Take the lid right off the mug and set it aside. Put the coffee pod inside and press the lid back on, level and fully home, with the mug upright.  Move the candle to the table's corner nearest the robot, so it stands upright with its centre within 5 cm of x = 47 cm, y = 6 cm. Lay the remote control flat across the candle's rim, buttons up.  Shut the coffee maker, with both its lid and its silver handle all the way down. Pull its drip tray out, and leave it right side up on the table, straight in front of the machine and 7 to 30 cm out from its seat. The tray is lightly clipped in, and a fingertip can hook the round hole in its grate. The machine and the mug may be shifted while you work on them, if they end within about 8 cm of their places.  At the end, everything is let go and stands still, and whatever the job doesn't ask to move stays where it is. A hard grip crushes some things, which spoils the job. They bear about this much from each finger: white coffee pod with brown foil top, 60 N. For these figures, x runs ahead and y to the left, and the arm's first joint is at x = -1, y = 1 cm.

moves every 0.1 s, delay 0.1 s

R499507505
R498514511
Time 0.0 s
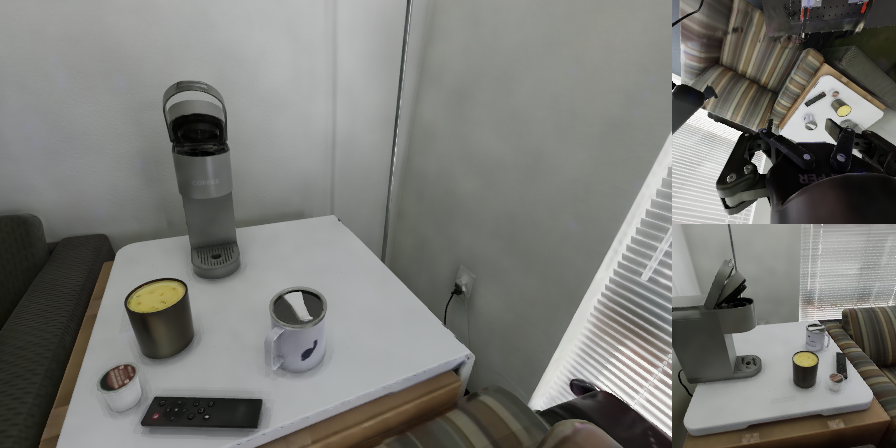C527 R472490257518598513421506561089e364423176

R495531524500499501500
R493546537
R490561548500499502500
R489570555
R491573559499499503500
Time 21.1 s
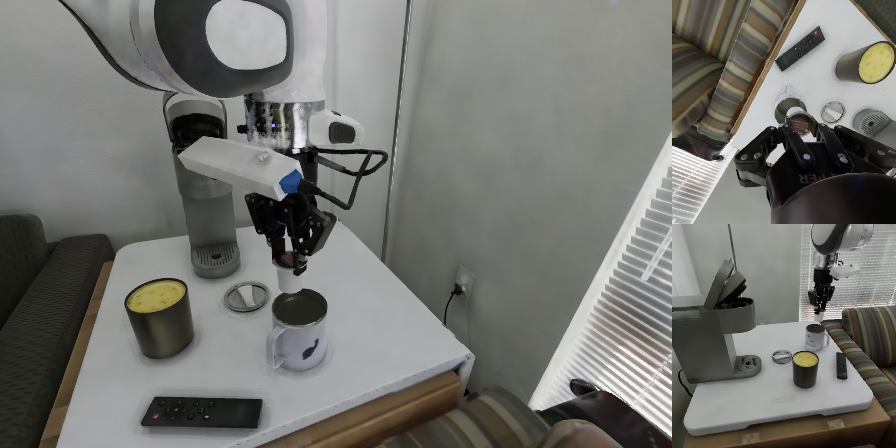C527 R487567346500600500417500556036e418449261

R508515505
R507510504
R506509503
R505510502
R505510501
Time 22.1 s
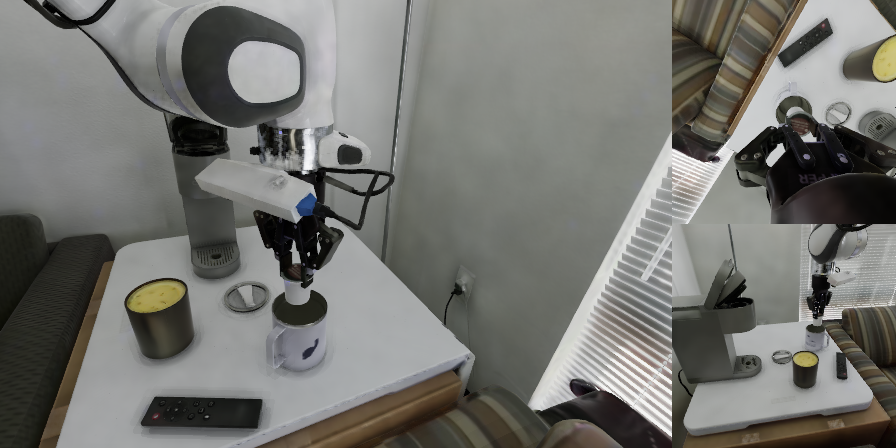C527 R490573347500600500416500554036e421454264

R500498499
R500498498
R500499498
R499499498
R499499498
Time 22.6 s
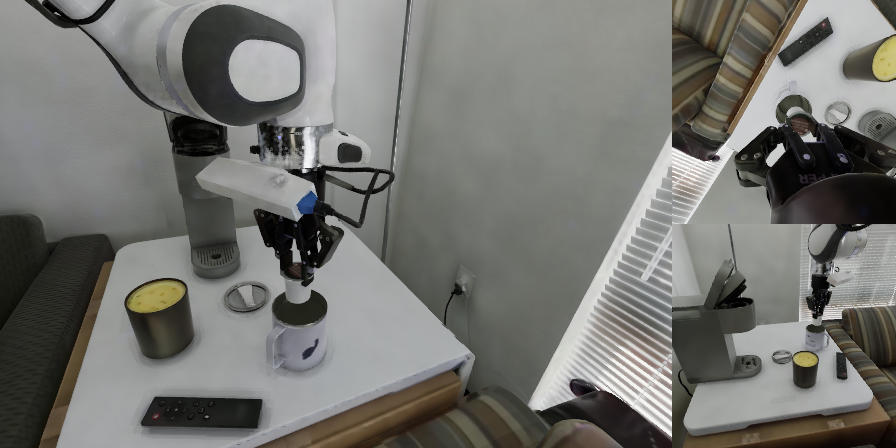C527 R490572347500600500416500554036e421455264

R499499499
R499499499
R500508501
R502517503
R502529504
R503540505
R505543507
R507542509
R508537509
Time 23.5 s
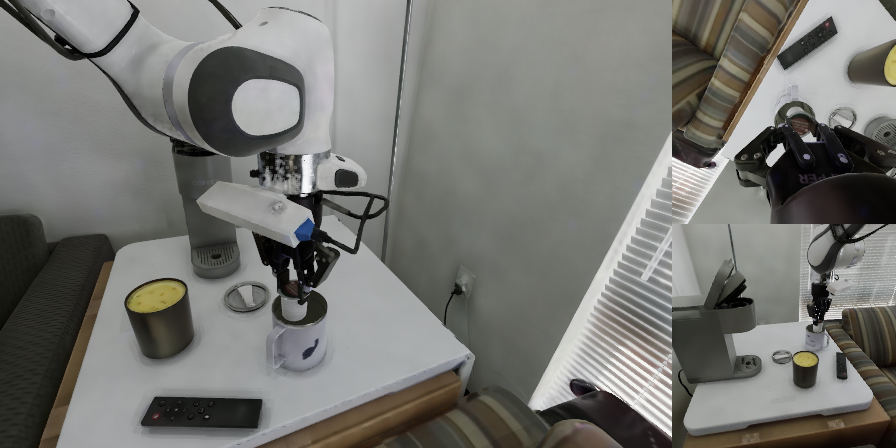C527 R488581346498600498416500554036e422458266

R508533510502501498490
R507529510503501498490
R507526510503501498490
R506519509503501498490
R506513509503501499490
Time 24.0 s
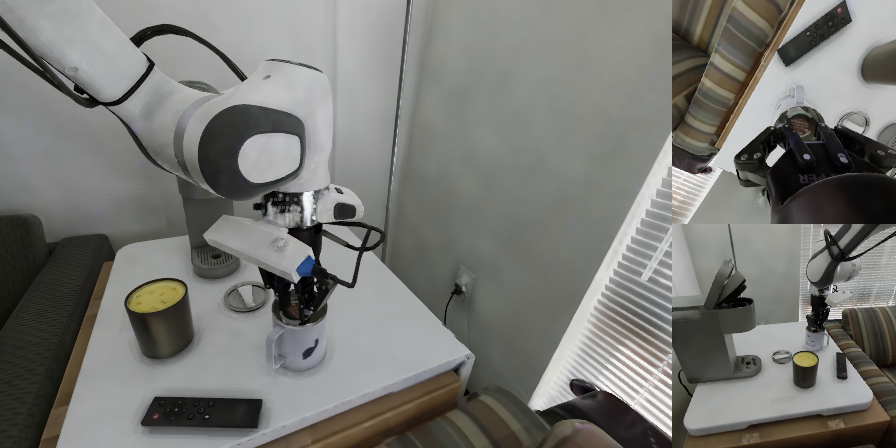C527 R489591346499600498415500553036e424464268

R506508509
R506506508
R505505508
R505506507
R504506506
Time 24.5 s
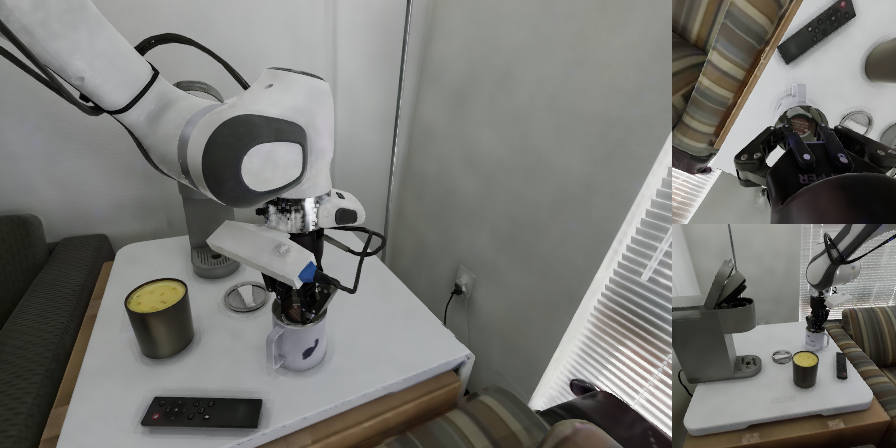C527 R490593347499600498416500554036e425466268

R502505505
R501503503
R500501502
hold
R499498500
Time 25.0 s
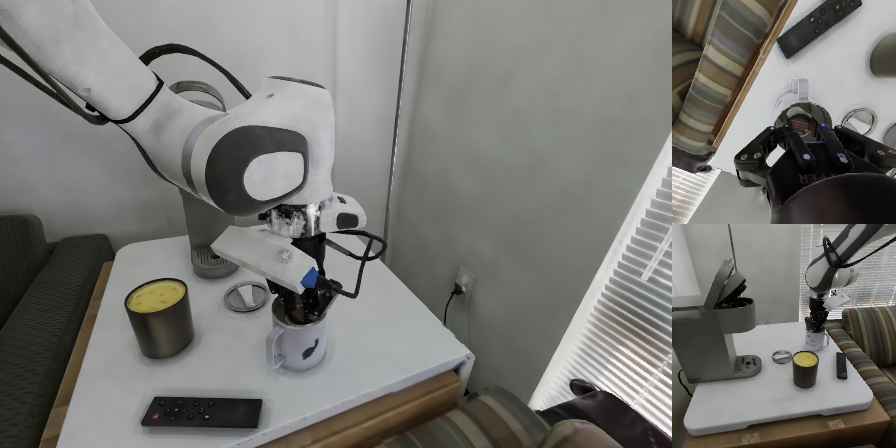C527 R491594348500600500416500554036e425468269

hold
hold
hold
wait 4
R499499499499499500514
R499499499499499500511
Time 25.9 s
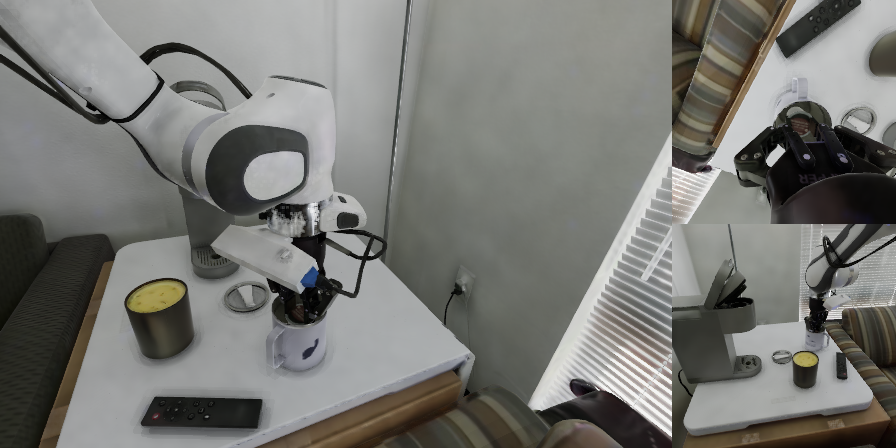C527 R491594349500600500416500554036e425468269

R499499499499499500511
R499499499499500500505
hold
hold
hold
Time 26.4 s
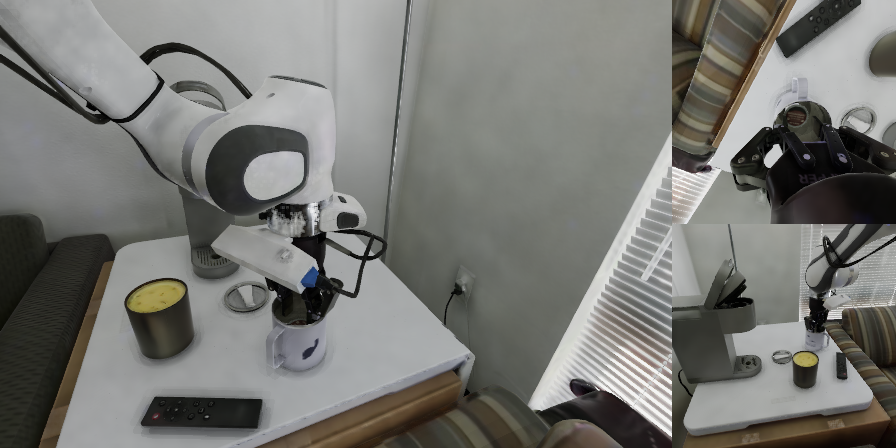C527 R490594349500600500416500554047e425468269

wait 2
R500499498
R500499498
R501490498
R501481498
R501472499
R500466498
R499461497
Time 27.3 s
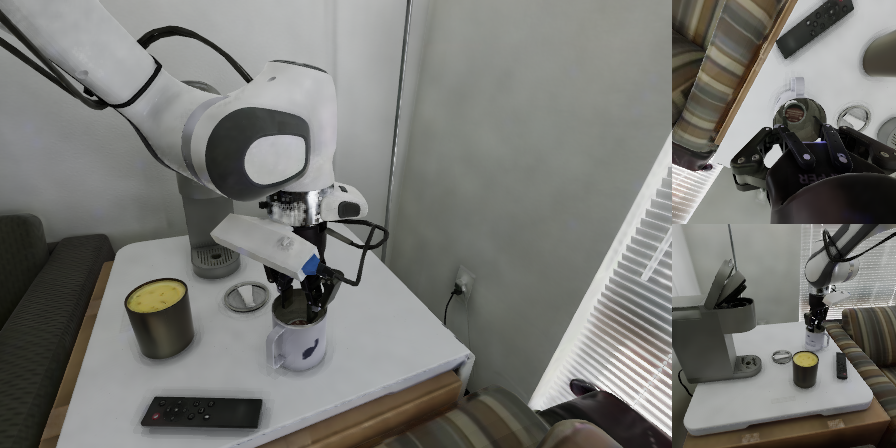C527 R491589349499600500416499554047e424465268

R498460496
R491467499
R484476503500500499500
R468490514501500498540
R455502523501500497540
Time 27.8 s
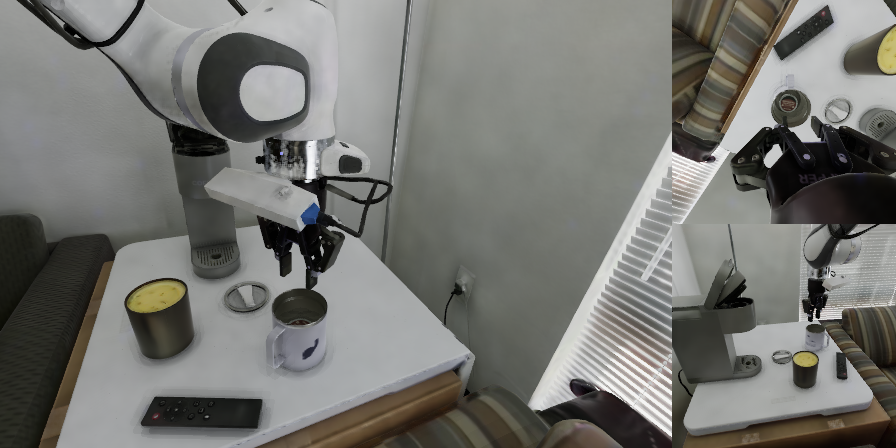C527 R489576352499600501416498554049e421459266

R443510534502501497538
R438513542503501495529
R440514543504501495520
R445515541505501495511
R460522534505501495500
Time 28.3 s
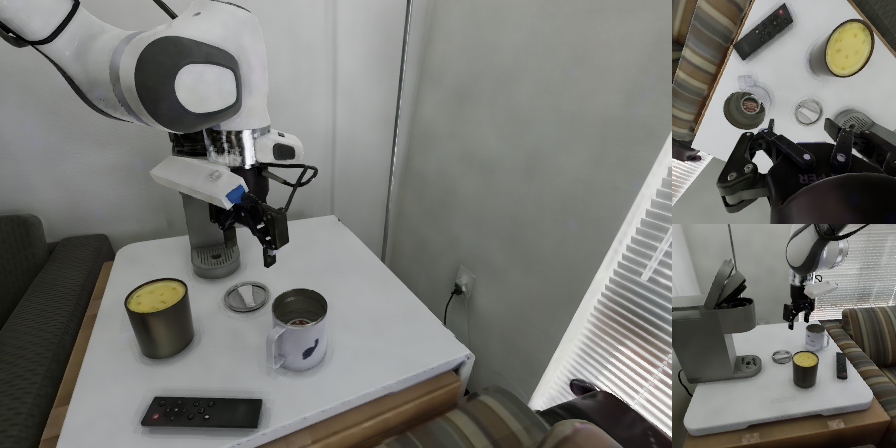C527 R466577365500600502415499553088e412458271

R472529527505501495500
R487541517504501496500
R497551511504501496500
R504548507504501497500
R506543507504501497500
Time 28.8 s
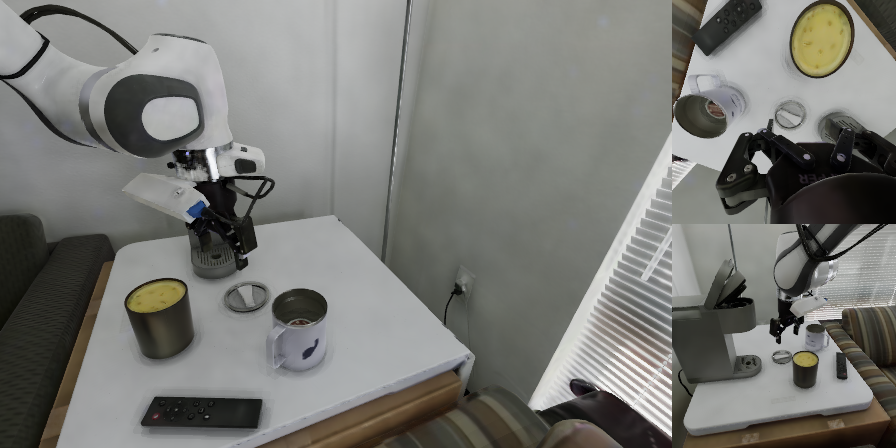C527 R454587372503600505415500553089e407462275

R506528508504501497500
R505516510504501498500
R504507511504501498500
R504504511504501498500
R504504510503501499500
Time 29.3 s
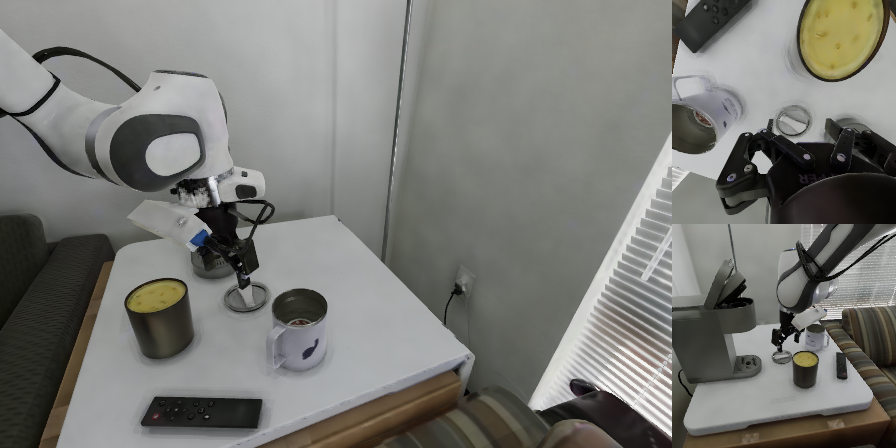C527 R455594371504600506415501553089e408466277

R503505509503501499500
R503506507
R503506505
R503505502
R502502501
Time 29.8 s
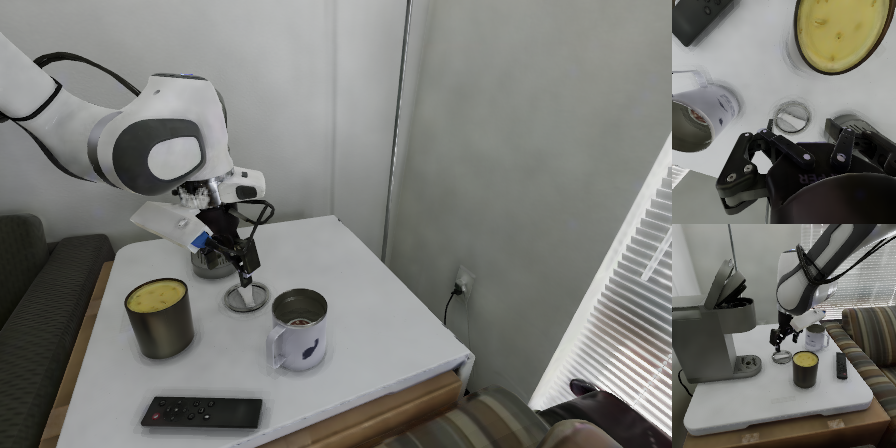C527 R456595374505599508416500554089e409467277

hold
hold
R499498500
R499499499
R499499498
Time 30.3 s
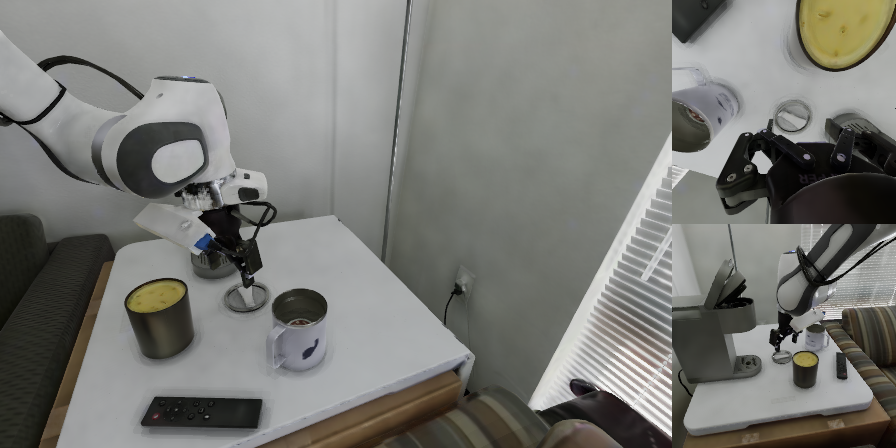C527 R456596374506599509416500554089e409469277

R499499498
R499499498
R499499498
R499499498
R499509498
R499518497
R499529497
R500537499
R502536502
R503533505
R504527508
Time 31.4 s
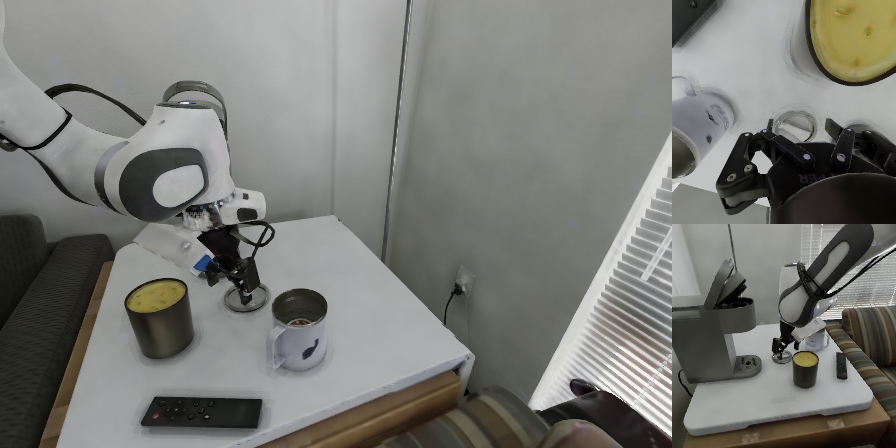C527 R455605372505600507416500554089e410473279

R505523510
R507516513
R509511515
R510507516
R510506516
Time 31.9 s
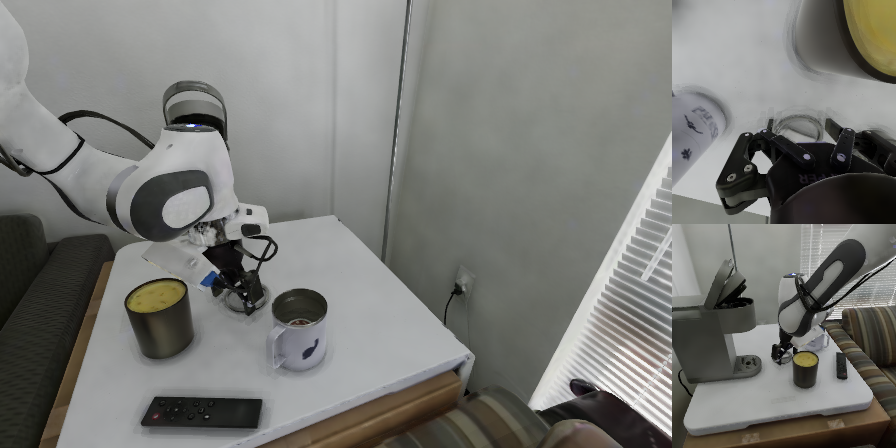C527 R456611374506600508416501554089e411480280

R507505512
R504505508
R502504504
R500503502
R500503501
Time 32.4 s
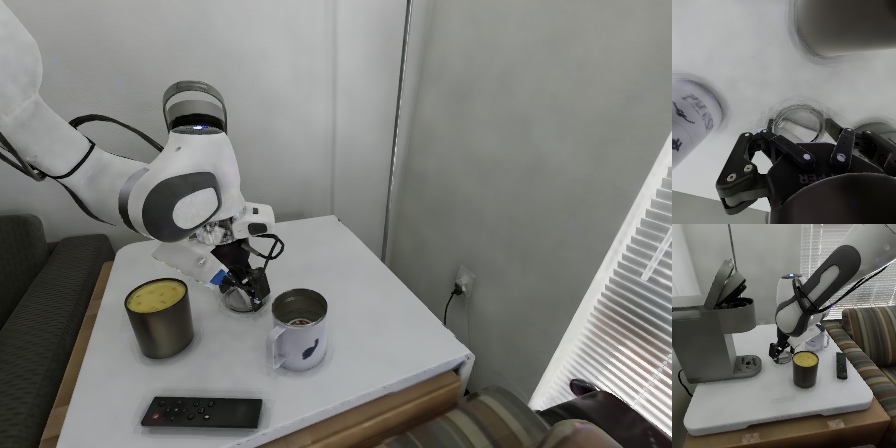C527 R459612377506599510416500554089e411483281

R500503500
R500502500
R500502500
hold
hold
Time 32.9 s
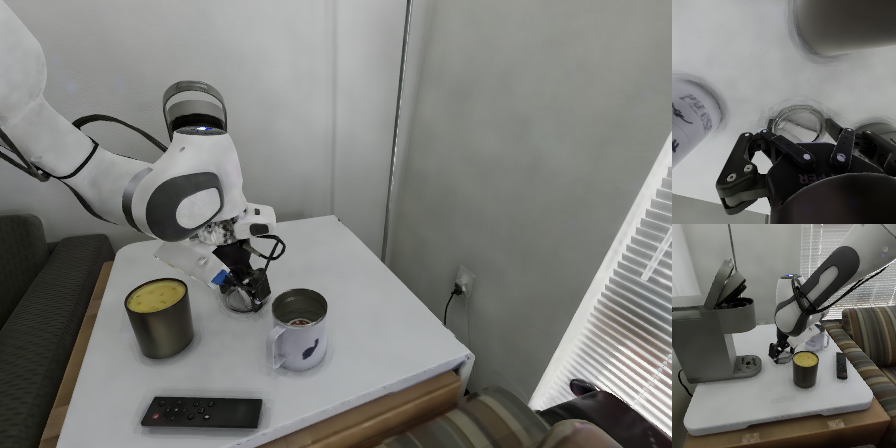C527 R459612377505599509416500554089e412484281

hold
hold
hold
R500499500500500500460
R500499500500500500460
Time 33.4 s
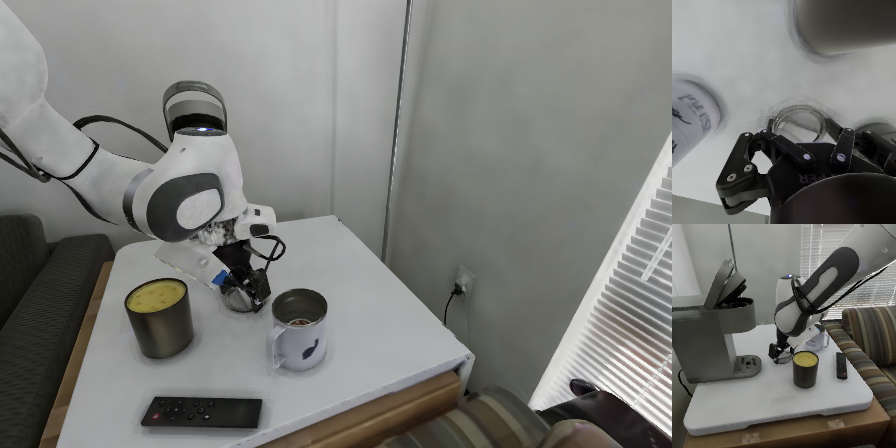C527 R459613377505599509416500554088e412485281

R500500500500500500460
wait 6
R500492500
R500484500
R500467500501500499490
R499450499502500498490
R499430495503500498490
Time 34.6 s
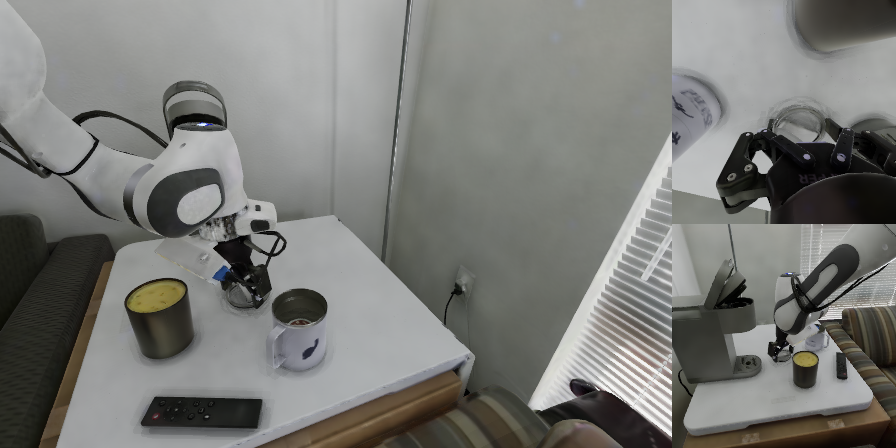C527 R459609379506599510416499554088e412482280

R498416490503500497490
R504414477503500496490
R511417466504500496490
R526439447504500495490
R540458435505500495490
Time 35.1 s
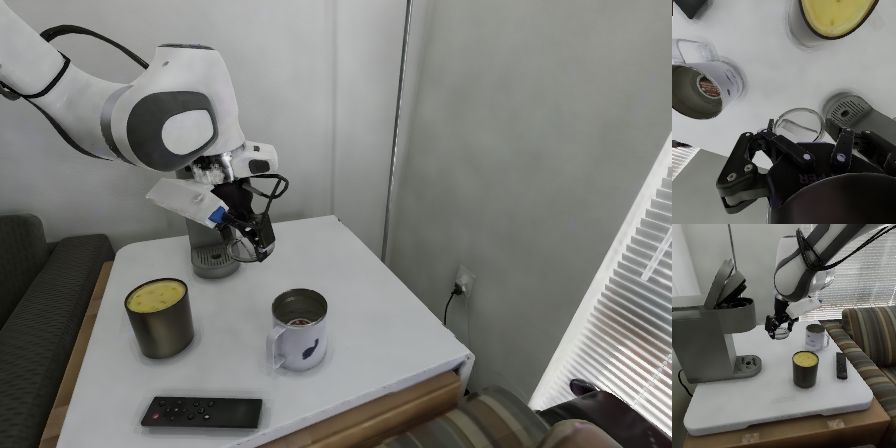C527 R463583380509598516416499555088e411465275

R550480427506499495490
R553493425506499495490
R546499433507498496490
R537499443507498496490
R524498458506498497490
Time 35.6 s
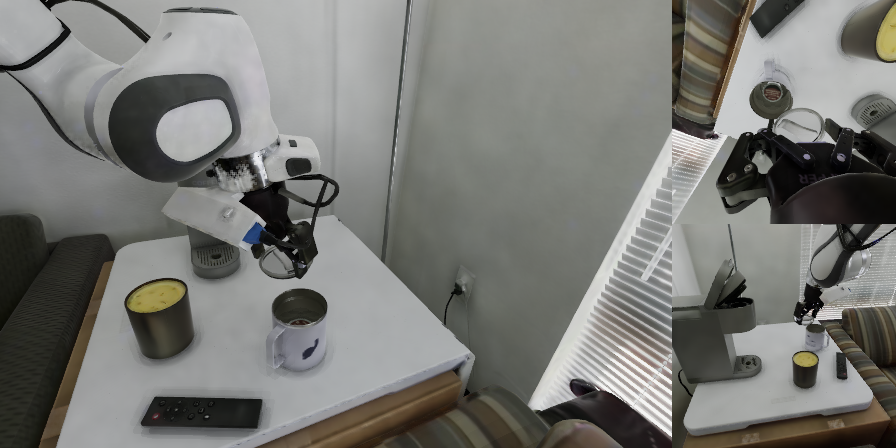C527 R486578355515596521417501555088e418452264

R515498469506498498490
R504503481505499498490
R499509489505499498490
R496507494504499498490
R496503497504499498490
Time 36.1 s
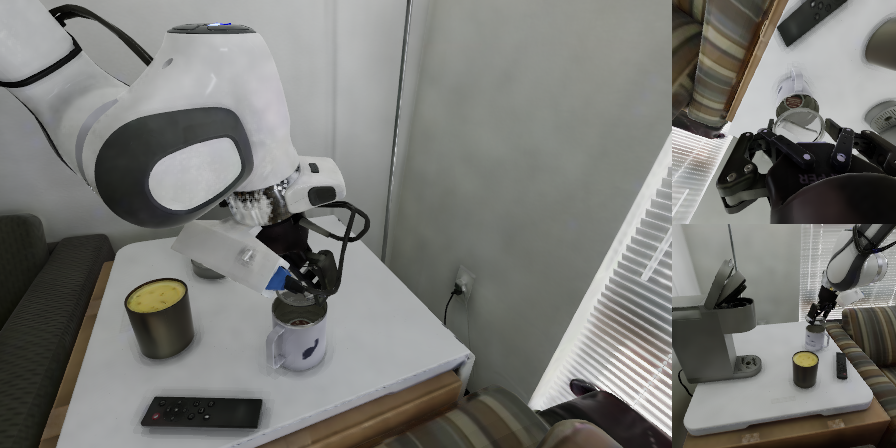C527 R490581348516596524416500555088e422450260

R499500498503499498490
R501498498503500498490
R502497497503500498490
R502497497503500498490
R501498497
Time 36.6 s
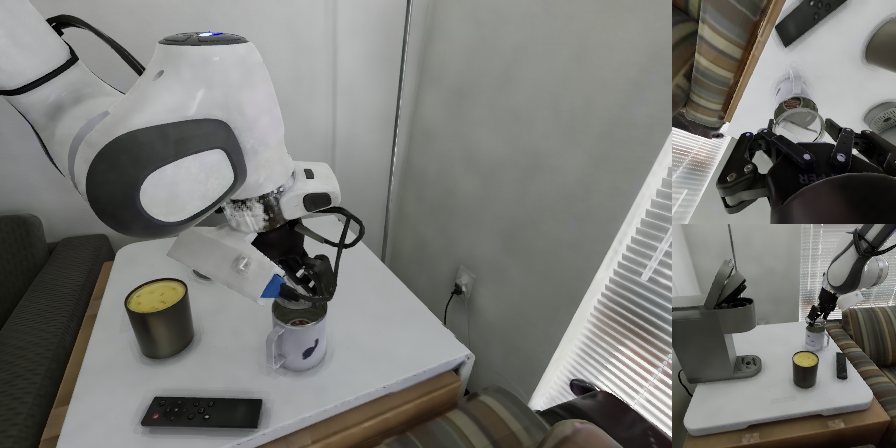C527 R490582348517595526416500554088e423451260

R499498497
R499497498
R499497498
R499496499
R499497499
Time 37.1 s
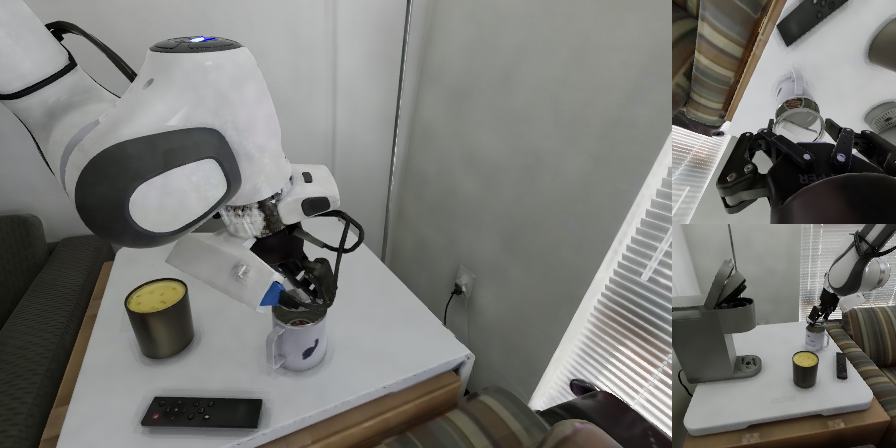C527 R490582347518594527416500554088e423451260

R499498499
hold
hold
hold
hold
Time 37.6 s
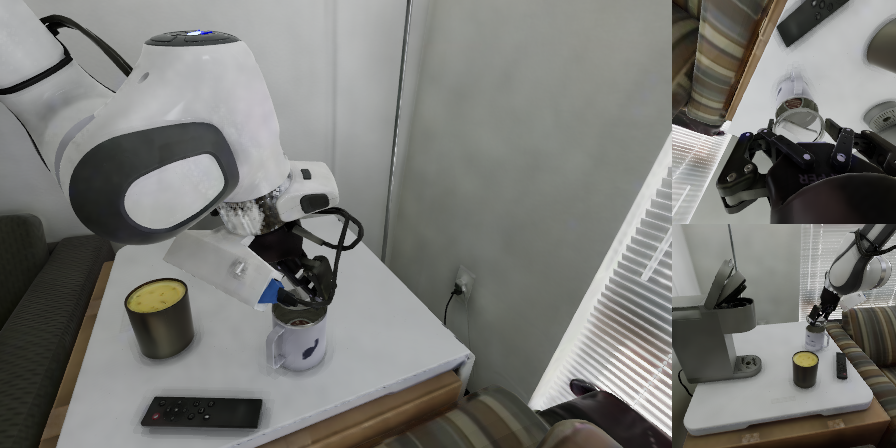C527 R490581347518594527416500554088e422450259

hold
R499503500
R498505499
R498508499
R499510500
R500511502
R501513503
R502515504
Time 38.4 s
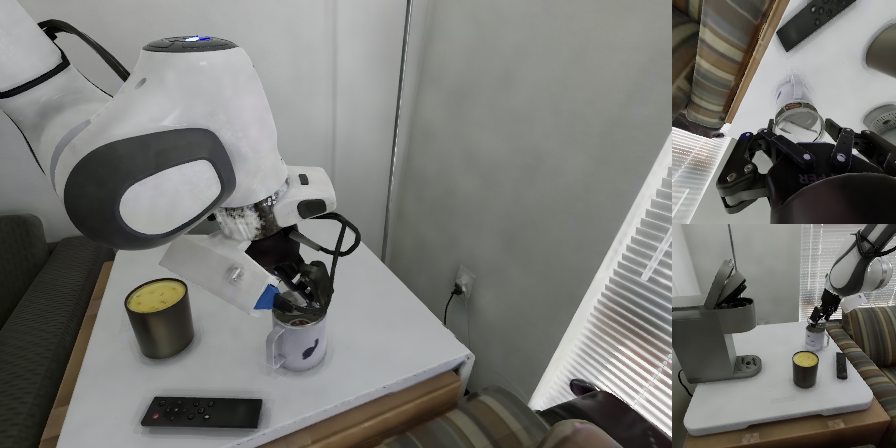C527 R489582346517595527416500554088e422450259

R503516504
R504516505
R504516505
R505515506
R505514507
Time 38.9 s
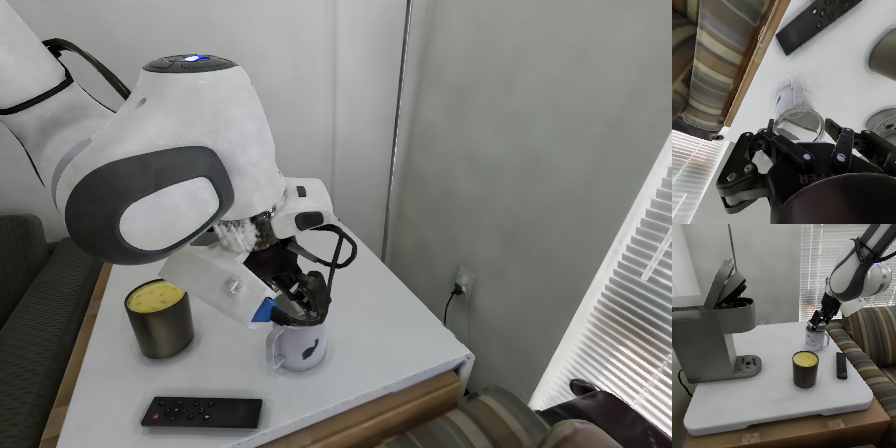C527 R488586345517595526416500554088e423452260

R505512507
R505513507
R505513507
R505513507
R505513507
R505513507
R505513506
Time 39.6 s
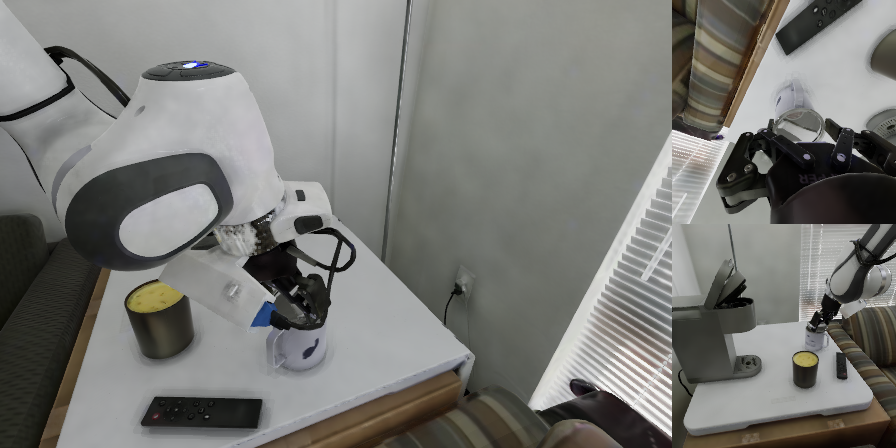C527 R488587345518595527416500554088e423452261

R504512505
R503510504
R502508503
R501507501
R499505499
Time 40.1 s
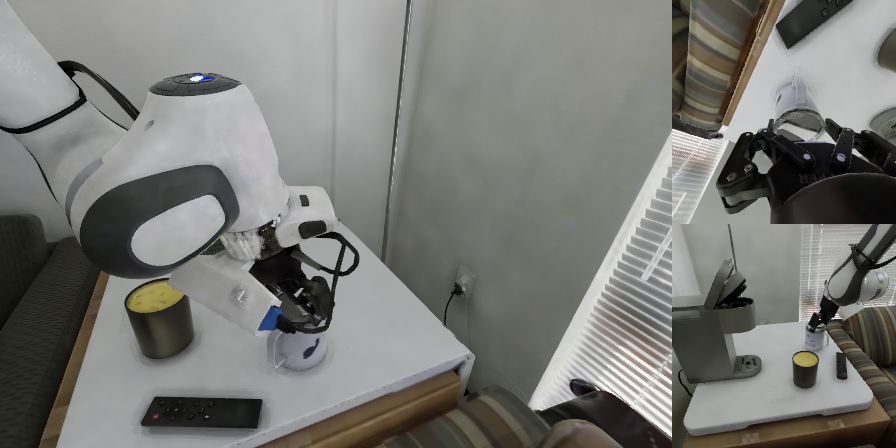C527 R490589347518594528416500554087e424455262

R499504498
R500499498
R499498498
R499498498
R499498498
R499498498
R499498498
R499498498
R499498498
R499498498
R499498498
R499499498497500502490
R499499497494500504490
